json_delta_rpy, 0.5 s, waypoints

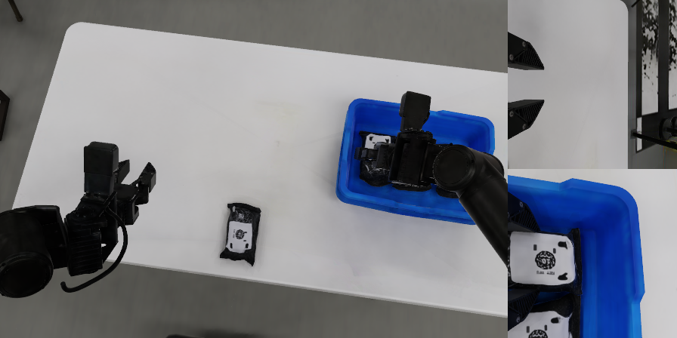R 559 -217 59, 34 9 -94, -2 -99 -10, 62. L 411 268 209, 70 1 -71, 1 -100 0, 36. Camera 145 2 1110, 31 5 -95, 14 -99 0

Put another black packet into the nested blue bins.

{"right": {"position": {"x": -0.9, "y": -0.1, "z": -1.4}, "rotation": {"roll": -0.1, "pitch": 0.0, "yaw": -0.1}, "grip": 0.71}, "left": {"position": {"x": 0.2, "y": 0.1, "z": 0.1}, "rotation": {"roll": 0.0, "pitch": 0.1, "yaw": 0.0}}}
